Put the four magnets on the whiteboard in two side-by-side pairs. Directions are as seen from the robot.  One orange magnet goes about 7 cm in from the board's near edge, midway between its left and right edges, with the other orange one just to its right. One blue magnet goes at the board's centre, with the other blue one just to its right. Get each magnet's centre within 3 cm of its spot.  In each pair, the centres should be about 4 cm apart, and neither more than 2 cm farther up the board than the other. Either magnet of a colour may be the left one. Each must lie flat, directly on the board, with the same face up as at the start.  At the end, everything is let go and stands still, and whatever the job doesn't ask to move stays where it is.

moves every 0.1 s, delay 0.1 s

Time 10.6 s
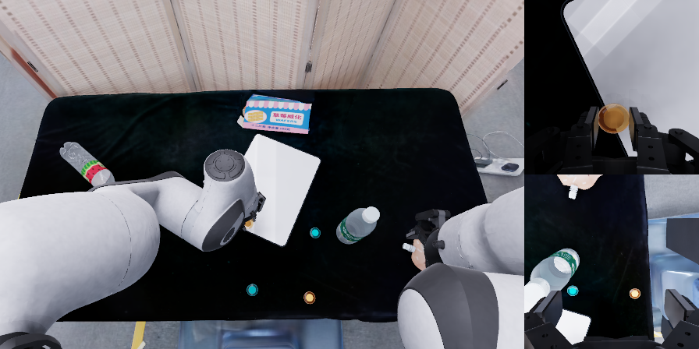C567 R567639269500600501490501401085e555556150 L493705306506600495570499572027e443562240

L511511527501488503490
L507512523501490503490
L505512521502492503490
L504510519502493503490
L502508516502496503490
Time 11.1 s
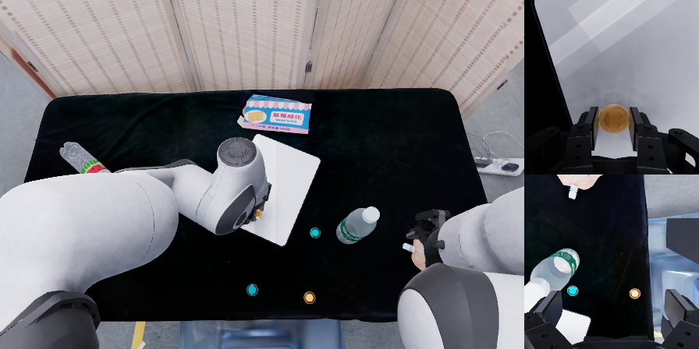C567 R567639269500600501490501401085e555556150 L498709312507600494558500581027e445566246

L501507513503498503490
L499508511503499504490
L498509510503499504490
L498510510503500503490
L498509510503500503490
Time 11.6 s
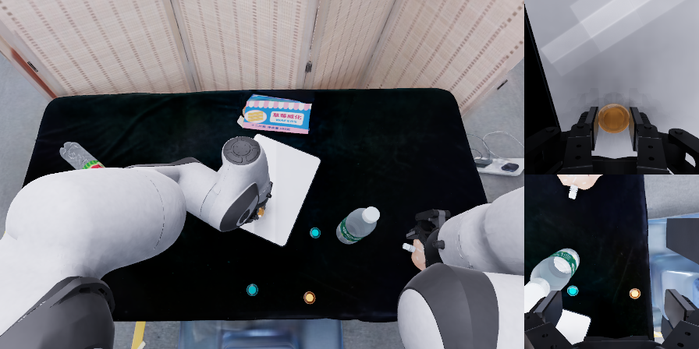C567 R567639269500600501490501401085e555556150 L499712313507600494555501583027e447569249

L497506510503501503490
L497504511504501502490
L498502510504501502490
L498500510504501502490
L498500510504501502490
